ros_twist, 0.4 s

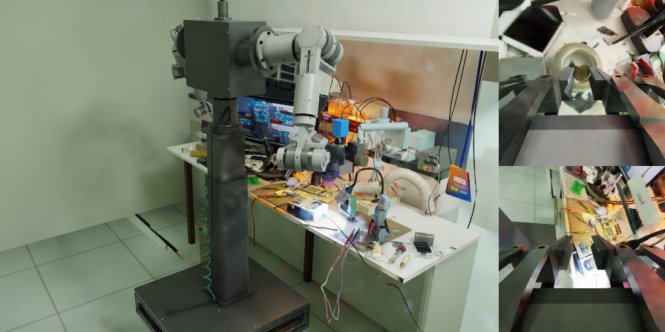R 297 -123 228, 39 59 -71, 92 -15 37, 29. L 548 624 60, 32 -47 -82, -56 -80 24, 23. Base. Camera -893 -1448 907, 55 76 -34, 81 -59 0

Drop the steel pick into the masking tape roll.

right_twist: {linear: {x: 0.000, y: 0.000, z: 0.000}, angular: {x: 0.00, y: 0.00, z: 0.00}}
right_gripper: {position: 0.030}
left_twist: {linear: {x: 0.010, y: -0.014, z: -0.007}, angular: {x: -0.03, y: -0.02, z: 0.00}}
left_gripper: {position: 0.020}
cmd_vel: {linear: {x: 0.000, y: 0.000}, angular: {z: 0.000}}
